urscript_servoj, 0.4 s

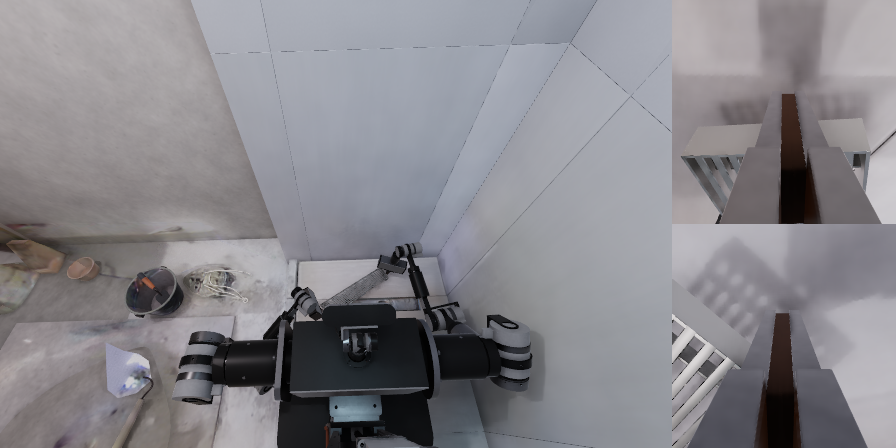R joints 128 -94 -100 -63 4 96 28, 522 -242 46, 9 4 -100, -29 -95 -6, 0. L joints -84 -99 138 -107 -1 96 -159, 320 138 41, 1 -29 -96, 93 36 -10, 0. Camera -120 44 1493, 56 0 -83, -3 -100 -2
servoj([2.2395, -1.6451, -1.7386, -1.0950, 0.0658, 1.6711, 0.4915]) # right
rq_move(255) # right
servoj([-1.4653, -1.7208, 2.4149, -1.8674, -0.0155, 1.6775, -2.7801]) # left
rq_move(255) # left

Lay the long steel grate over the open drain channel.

servoj([2.1871, -1.6330, -1.7079, -1.1771, 0.0517, 1.7037, 0.5756]) # right
servoj([-1.4874, -1.7306, 2.4182, -1.8399, -0.0411, 1.6711, -2.7563]) # left
